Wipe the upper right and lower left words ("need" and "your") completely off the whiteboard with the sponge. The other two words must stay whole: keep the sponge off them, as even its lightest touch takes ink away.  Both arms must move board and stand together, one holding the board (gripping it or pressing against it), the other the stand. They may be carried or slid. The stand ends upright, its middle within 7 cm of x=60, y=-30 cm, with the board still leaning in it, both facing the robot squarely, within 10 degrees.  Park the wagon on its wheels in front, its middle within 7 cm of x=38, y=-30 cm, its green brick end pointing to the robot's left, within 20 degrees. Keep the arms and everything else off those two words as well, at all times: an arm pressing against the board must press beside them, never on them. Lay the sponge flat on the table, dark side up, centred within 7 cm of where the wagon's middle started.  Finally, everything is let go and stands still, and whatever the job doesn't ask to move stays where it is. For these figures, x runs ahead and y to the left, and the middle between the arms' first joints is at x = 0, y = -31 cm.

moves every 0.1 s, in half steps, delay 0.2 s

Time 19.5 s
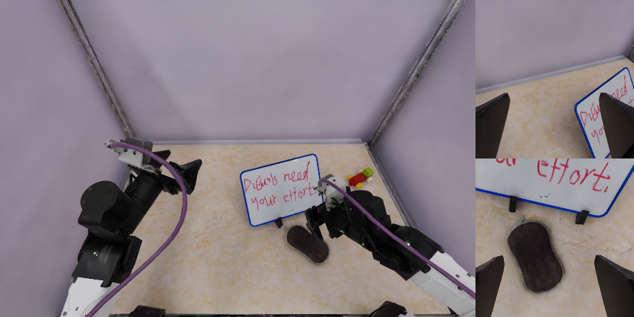C548 R559659331478570568587483546089 L466600346538490592591484461088

R496590484475472471500
R496582484477474474500
R497564486481478478500
R499552489485480481500
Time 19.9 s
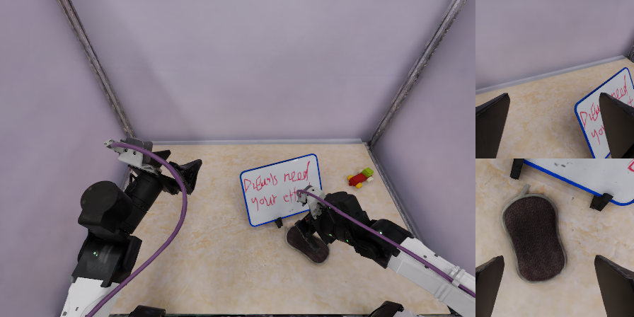C548 R559673330482582554578478559089 L466600346538490592591484461088

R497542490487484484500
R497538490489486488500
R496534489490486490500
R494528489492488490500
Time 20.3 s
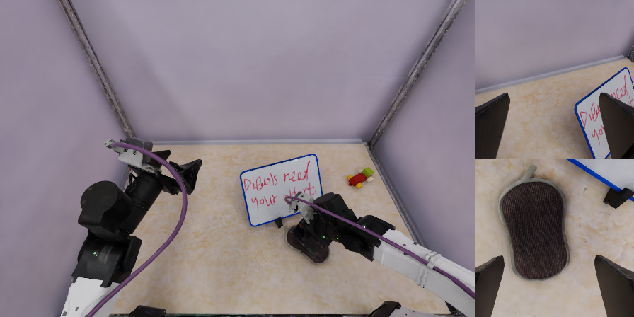C548 R559680329486588546572477566089 L466600346538490592591484461088

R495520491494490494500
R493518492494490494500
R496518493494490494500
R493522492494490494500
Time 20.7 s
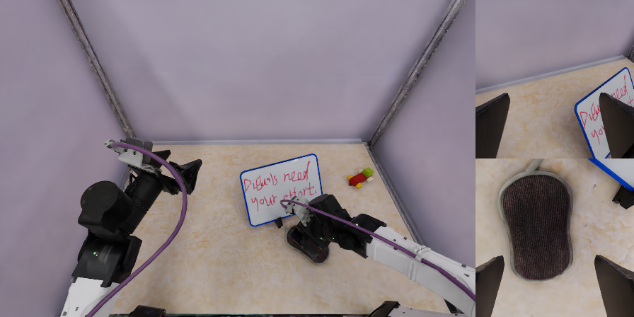C548 R559683328488589543569477569089 L466600346538490592591484461088

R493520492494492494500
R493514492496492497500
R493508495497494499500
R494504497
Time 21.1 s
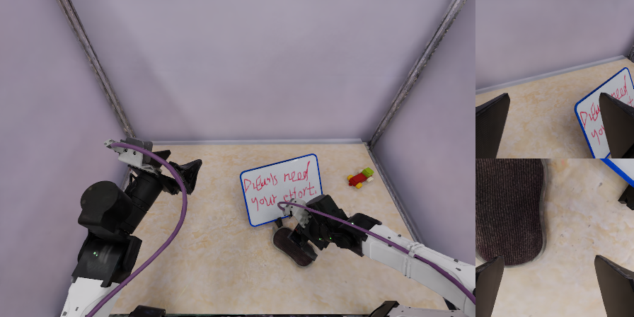C548 R559685328489591540566477571089 L466600346538490592591484461088

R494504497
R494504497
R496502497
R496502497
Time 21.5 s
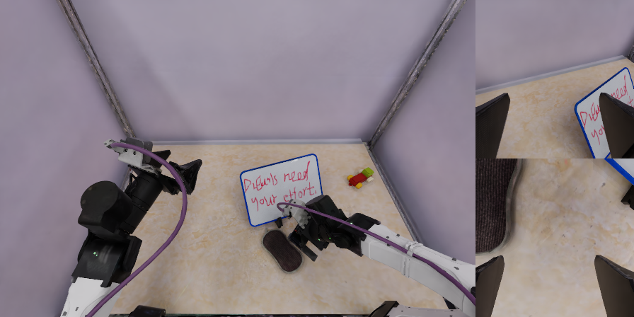C548 R559686328489591540566477572089 L466600346538490592591484461088

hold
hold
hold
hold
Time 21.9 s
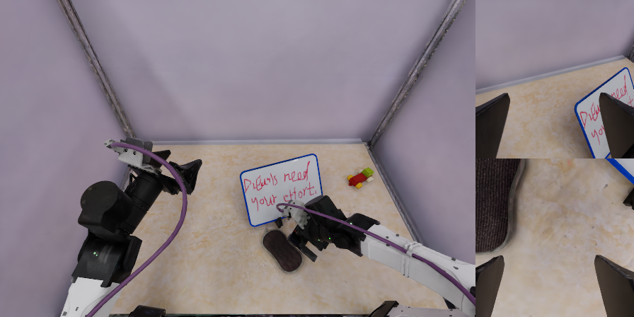C548 R558686327488591539565477573089 L466600346538490592591484461088

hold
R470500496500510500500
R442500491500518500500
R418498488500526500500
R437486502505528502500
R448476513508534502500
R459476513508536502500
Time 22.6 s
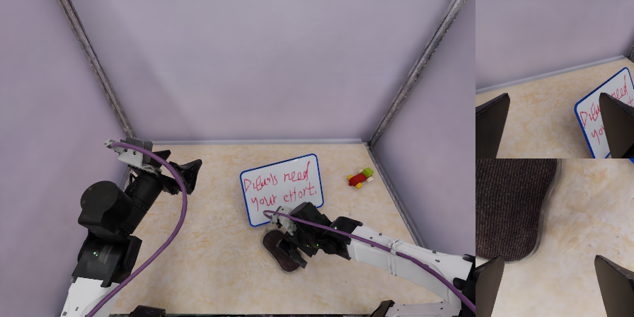C548 R547689323490593536565479573089 L466600346538490592591484461088

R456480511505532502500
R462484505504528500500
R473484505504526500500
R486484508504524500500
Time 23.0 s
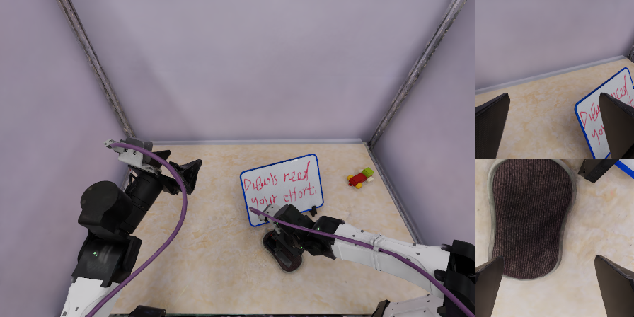C548 R539688323492592538572479566089 L466600346538490592591484461088

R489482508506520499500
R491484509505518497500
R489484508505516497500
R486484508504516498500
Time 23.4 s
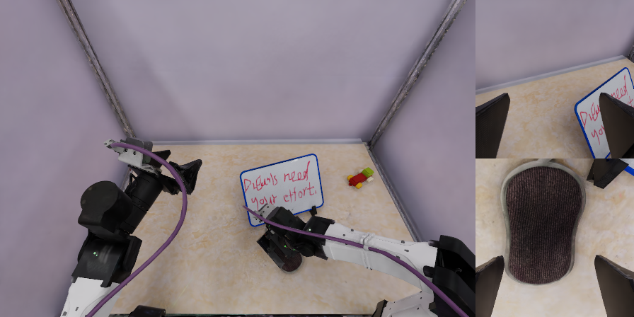C548 R536688322494592539576479561089 L466600346538490592591484461088

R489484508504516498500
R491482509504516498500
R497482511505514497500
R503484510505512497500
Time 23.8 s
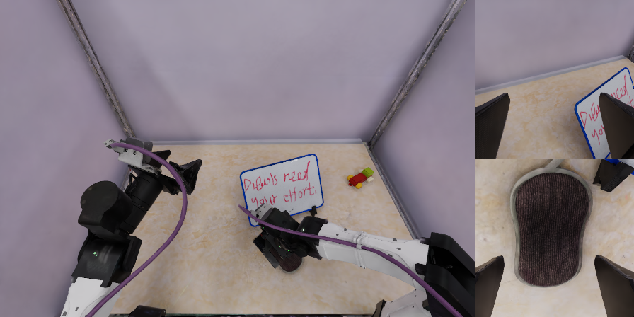C548 R533688322496592539578479559089 L466600346538490592591484461088

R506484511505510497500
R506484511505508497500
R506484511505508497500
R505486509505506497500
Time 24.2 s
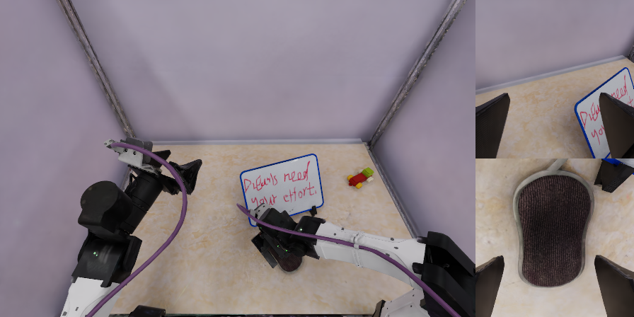C548 R533688322497592539580479557089 L466600346538490592591484461088

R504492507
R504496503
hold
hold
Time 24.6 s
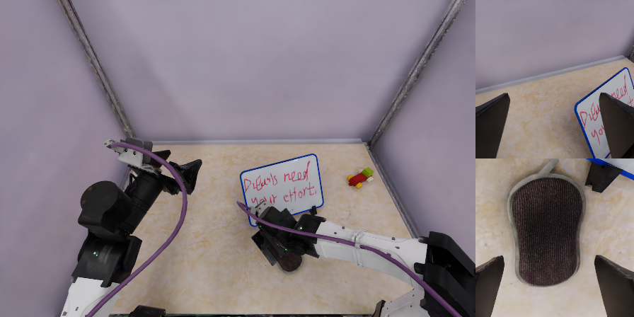C548 R534686323499591541581476554089 L466600346538490592591484461088

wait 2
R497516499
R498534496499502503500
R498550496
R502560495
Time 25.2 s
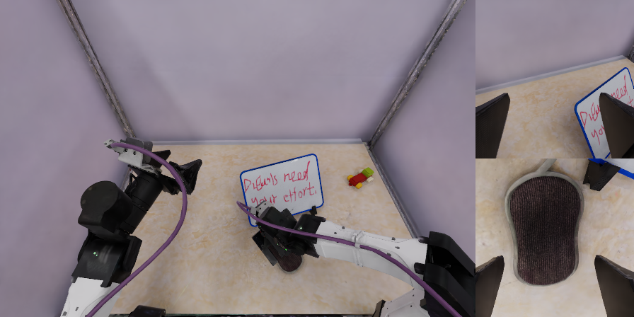C548 R533686323499591542581476554089 L466600346538490592591484461088

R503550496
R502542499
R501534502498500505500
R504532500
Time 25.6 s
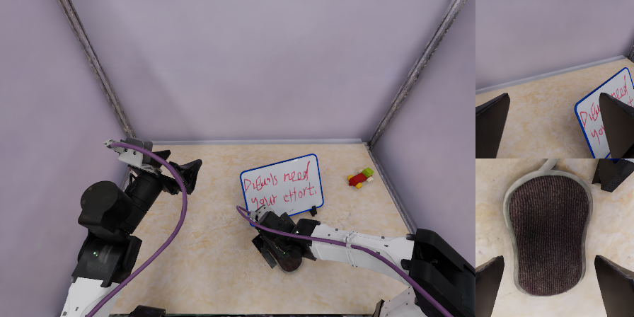C548 R534693323500591541581476553089 L466600346538490592591484461088

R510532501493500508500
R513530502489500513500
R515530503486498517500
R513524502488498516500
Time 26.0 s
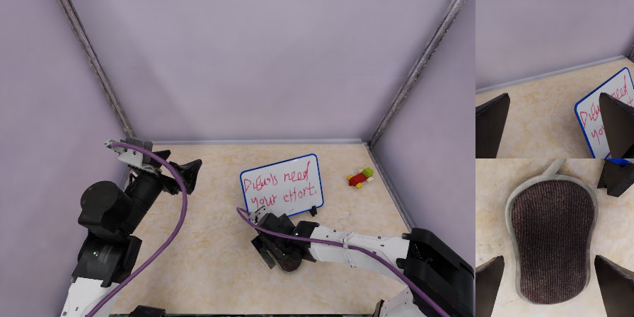C548 R534695324498591541582479553089 L466600346538490592591484461088

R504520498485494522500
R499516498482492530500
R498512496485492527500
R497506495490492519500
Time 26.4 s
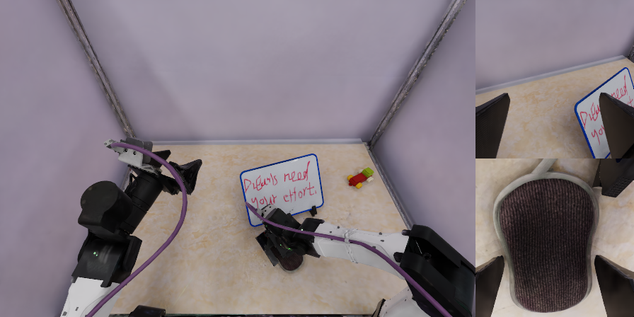C548 R536699325492594534584488552089 L466600346538490592591484461088

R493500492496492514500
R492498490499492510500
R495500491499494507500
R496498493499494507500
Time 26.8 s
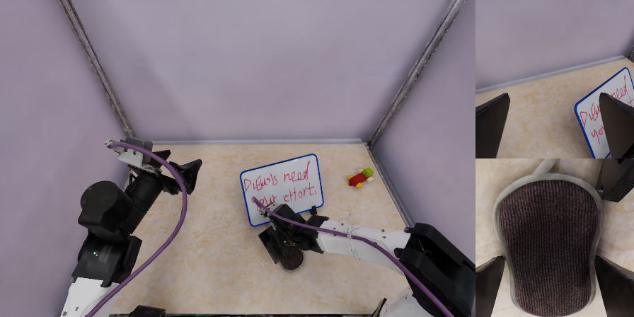C548 R536700325487594531585495552089 L466600346538490592591484461088

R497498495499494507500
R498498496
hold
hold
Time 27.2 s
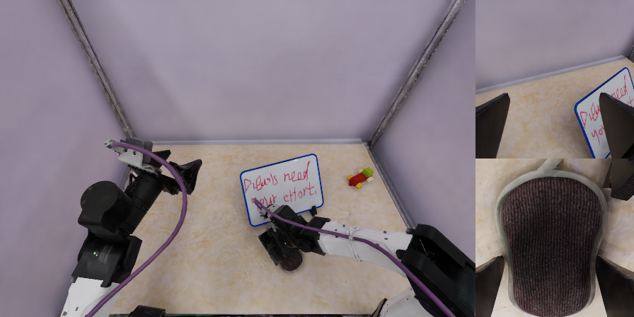C548 R536700324484594529584497555089 L466600346538490592591484461088

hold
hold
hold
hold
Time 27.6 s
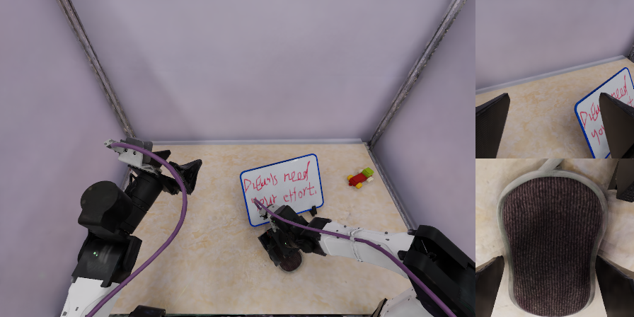C548 R535700324482594529583498555089 L466600346538490592591484461088

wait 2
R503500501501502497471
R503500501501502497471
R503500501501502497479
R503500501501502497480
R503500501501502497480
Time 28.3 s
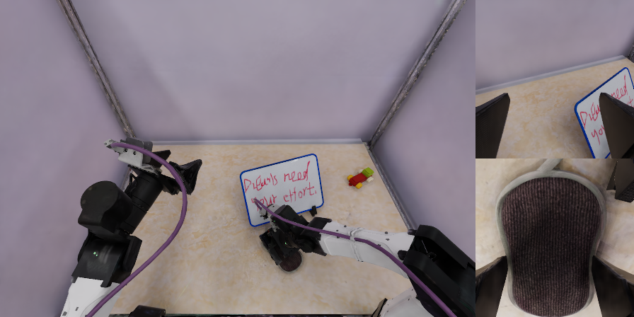C548 R535700324482594530583498555081 L466600346538490592591484461088

hold
R495482487
R486464471
R479442470502496499490
R474426478504492500490
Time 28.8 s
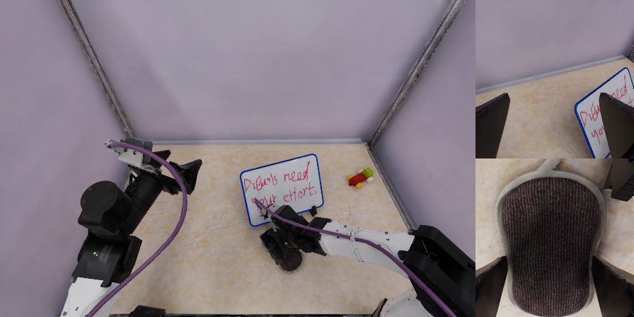C548 R536699323485594530584496554081 L466600346538490592591484461088

R473428501512486498490
R479440512518480495490
R481460515522470490490
R479470520525462487490
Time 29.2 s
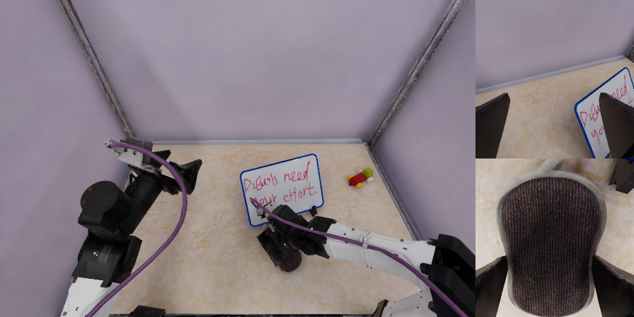C548 R532689322482592534581494558081 L466600346538490592591484461088

R474470528529458486490
R467464536534456488490
R460462540536454491490
R458462544539452492490
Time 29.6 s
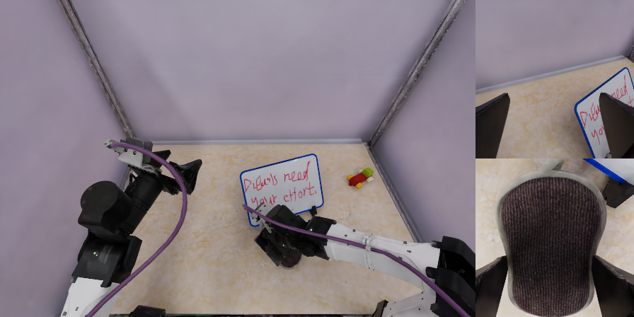C548 R531686324483590540569482570081 L466600346538490592591484461088

R456460545539452492490
R454458546540452494490
R454460541539452492490
R454460541538452495490
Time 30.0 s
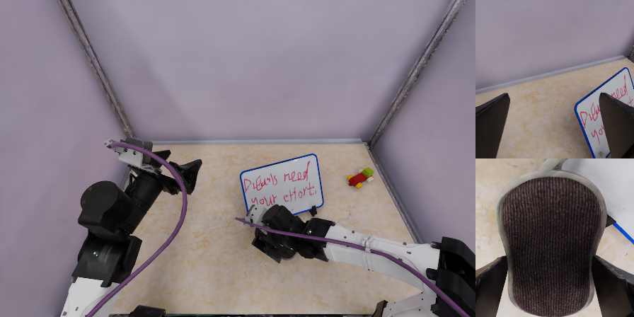C548 R529683329479584549552467579081 L466600346538490592591484461088

R455462538537452493490
R454464537537452493490
R457466535537452493490
R456468533537452493490
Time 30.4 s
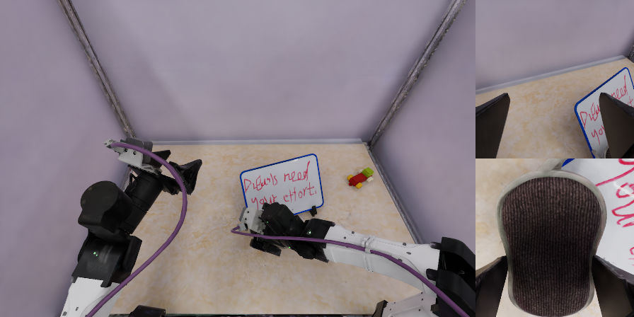C548 R525679335472577557534453581081 L466600346538490592591484461088

R457472530536450491490
R456470533535450492490
R456470533536450494490
R456470533536450494490
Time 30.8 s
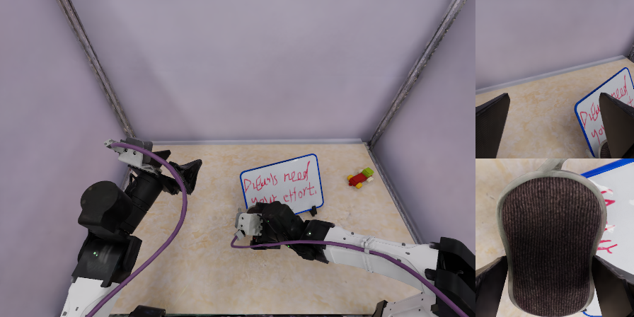C548 R521675340464570562514438578081 L466600346538490592591484461088

R459474529533452493490
R458476528533454493490
R460480522528460496490
R463488516521466497490
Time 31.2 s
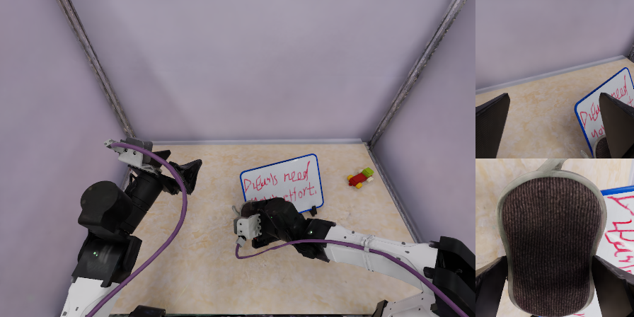C548 R518671345455563564496427569081 L466600346538490592591484461088

R470498507513474500490
R474504503507482501490
R479510500503488501490
R481512499501490502490
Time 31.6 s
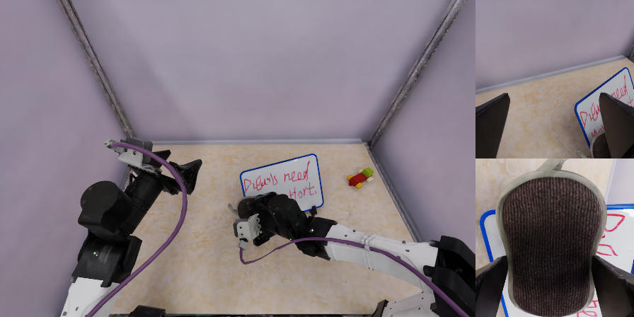C548 R515668347450558564487422561081 L466600346538490592591484461088

R481512499499492503490
R481512499499492503490
R486512499499494503490
R490510499
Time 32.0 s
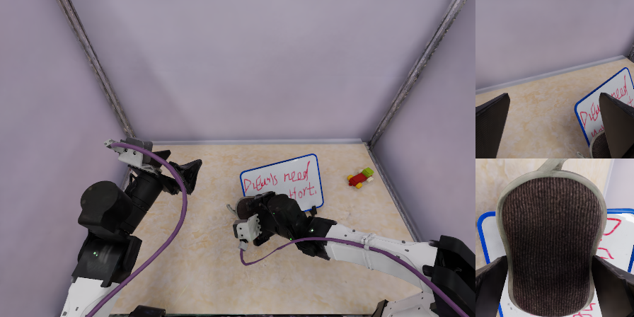C548 R514669347448558563486421560081 L466600346538490592591484461088

R496504500
hold
hold
hold
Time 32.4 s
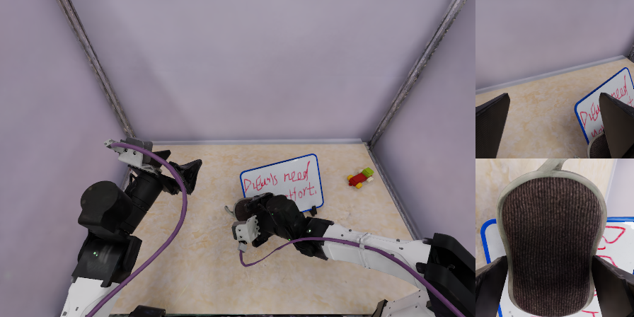C548 R513670347446557562486421560081 L466600346538490592591484461088

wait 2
R497526504498498496490
R491550509500496496490
R488558520
R489552529
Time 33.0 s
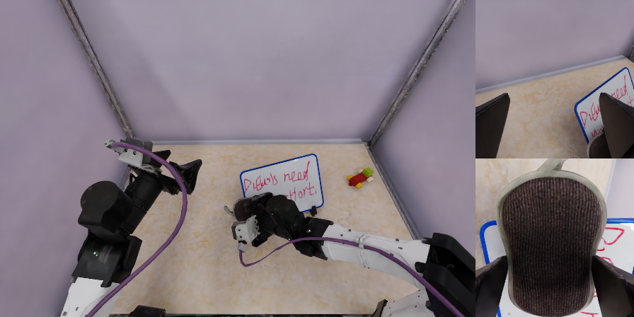C548 R512672348446557562485421560081 L466600346538490592591484461088

R491526534
R494506535505498504490
R498492530506498506490
R504486528506498506490
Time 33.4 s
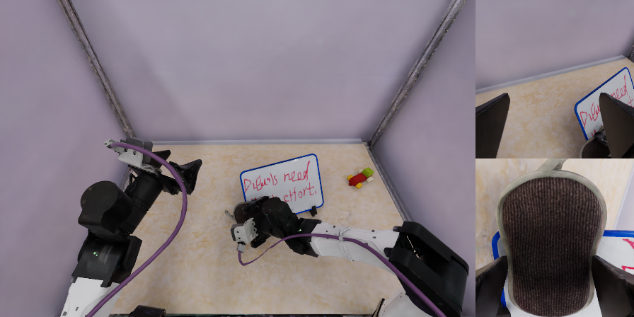C548 R513682351448561560482424562081 L466600346538490592591484461088

R512486521505498504490
R519488517
R520490512
R522492506
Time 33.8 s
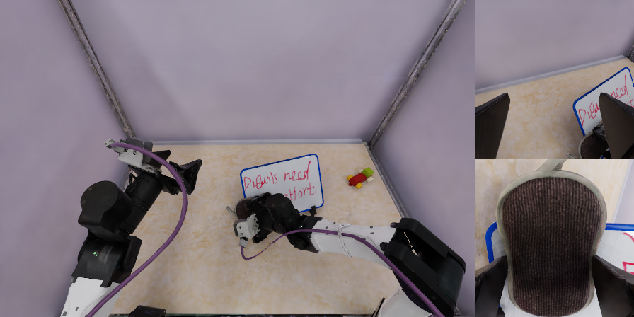C548 R515682355447559561483422561081 L466600346538490592591484461088

R519480492
R515468478
R514448458
R517432447
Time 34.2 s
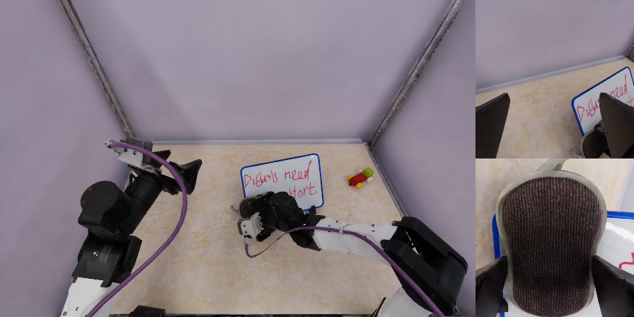C548 R518683355448560561482423561081 L466600346538490592591484461088

R538420477
R561418512
R583422543
R591418562
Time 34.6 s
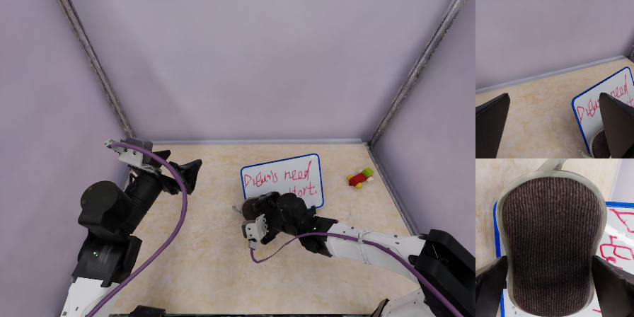C548 R522673352445557561483421559081 L466600346538490592591484461088

R580408559
R571404550500490500490
R564422542500488500490
R560440535497488499490
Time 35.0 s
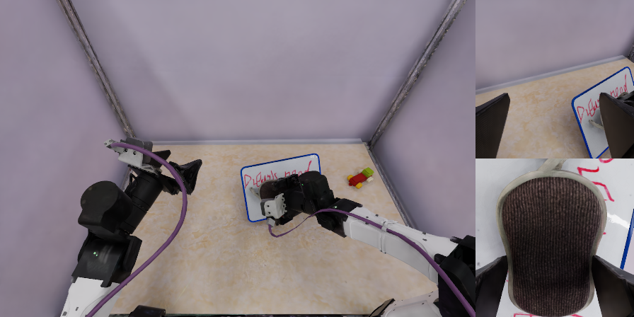C548 R538663365450558564487421560081 L466600346538490592591484461088

R549458528497488499490
R550468529496488500490
R549476535496488500490
R549482535495490498490
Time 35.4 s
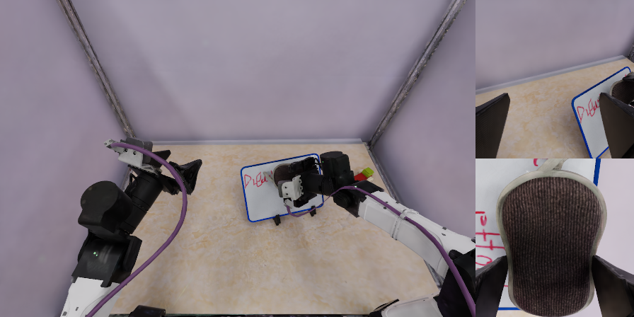C548 R549655373449557565486420559081 L466600346538490592591484461088

R547482536496490500490
R541480530496490500490
R517496532496490502490
R493514533496490502490
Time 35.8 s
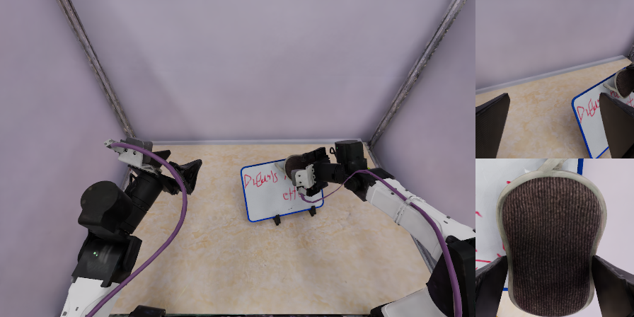C548 R559653381449557564485421559081 L466600346538490592591484461088

R477528524496492500490
R471526518496492502490
R471508509502494504490
R470498500505494504490
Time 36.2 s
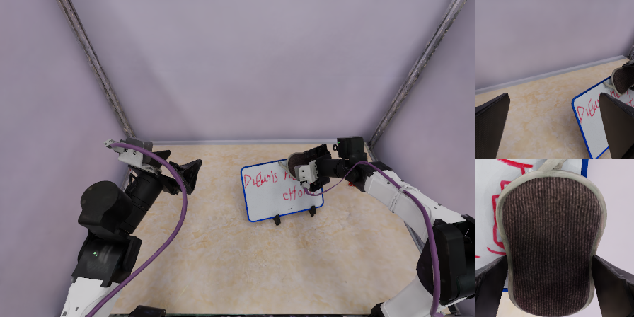C548 R561659386449560561484423562081 L466600346538490592591484461088

R470502491504494503490
R472512481
R473518476
R477516474
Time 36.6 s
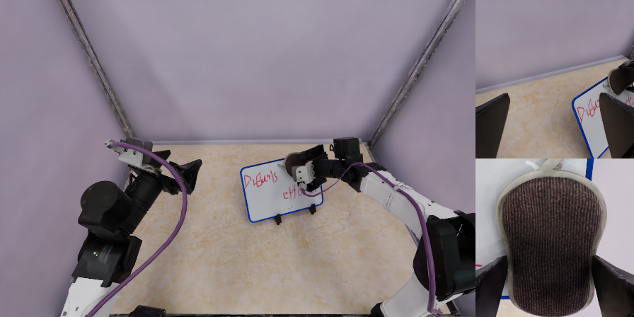C548 R559660387448558562484421559081 L466600346538490592591484461088

R486494466
R495474462
R503452448
R509434438
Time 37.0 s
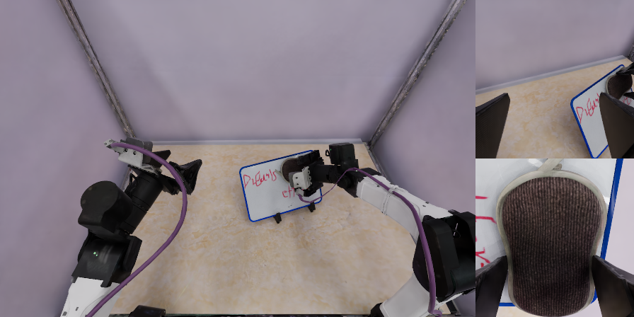C548 R557664384447559560482422560081 L466600346538490592591484461088

R530446426489512506490
R550468420477524508490
R545494437473522505490
R556512435467528507490
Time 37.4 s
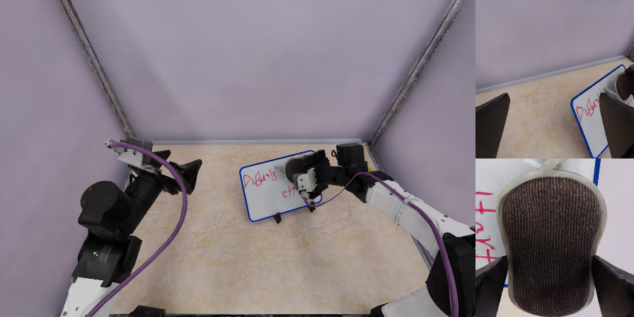C548 R559655377447557563485421559081 L466600346538490592591484461088

R563518431463532507490
R551514438469526506490
R556510440467530507490
R557512442467532507490
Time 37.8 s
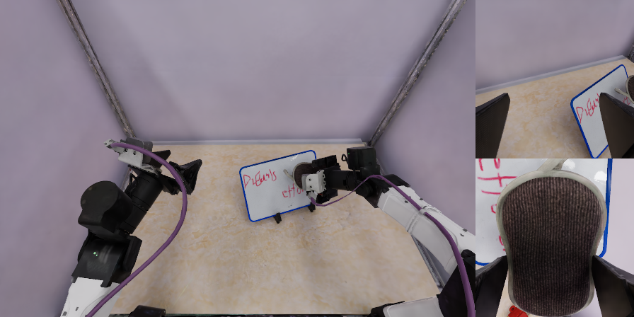C548 R567657370453564561496429570081 L466600346538490592591484461088

R564530442459538509490
R570536444457542510490
R568542449457542510490
R563546452458542511490
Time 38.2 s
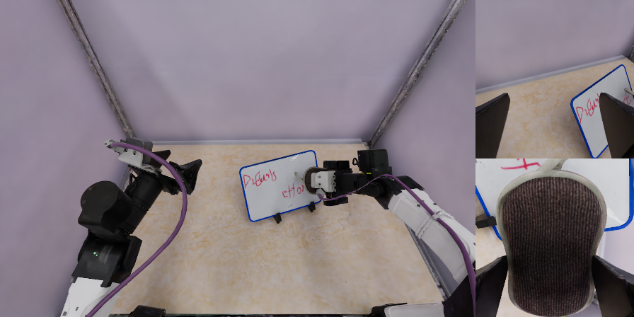C548 R576659365460570559509439579081 L466600346538490592591484461088

R561550453456542511490
R560554456456542511490
R560560456454540512490
R558556457454540512490
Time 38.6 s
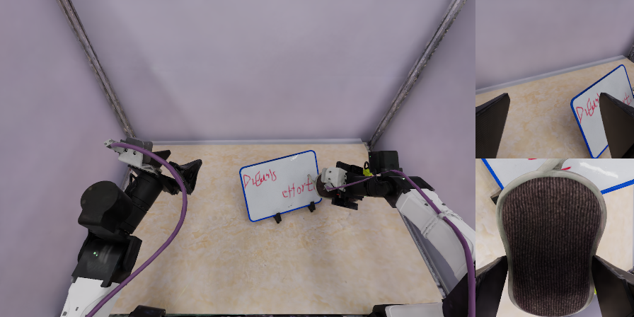C548 R586665361468577555528452583081 L466600346538490592591484461088

R558550459456540511490
R556546465456540511490
R552550478458542511490
R552554490460542510490
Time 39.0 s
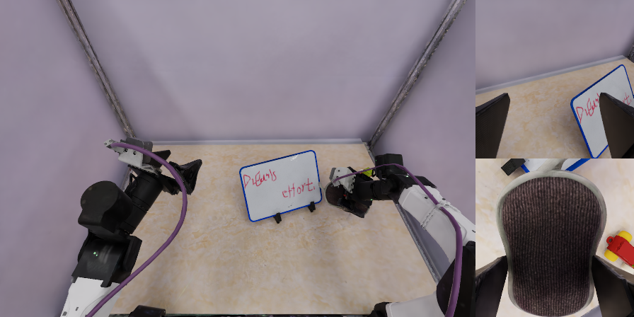C548 R596674357473585544546471584081 L466600346538490592591484461088

R543564499462540509490
R538568507464538509490
R526548506472528506490
R520544507478524505490
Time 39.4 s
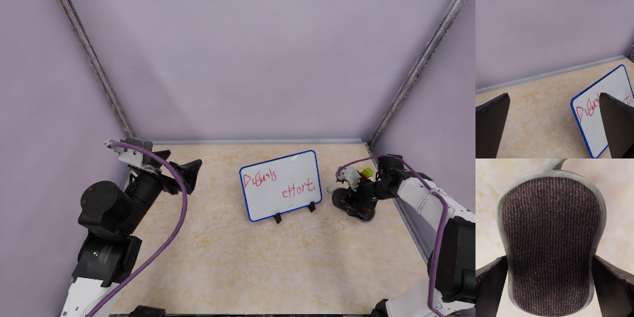C548 R603685358476591533562488578081 L466600346538490592591484461088

R517542511484520504490
R514538508489516504490
R510534506492512502490
R505522502496508500490
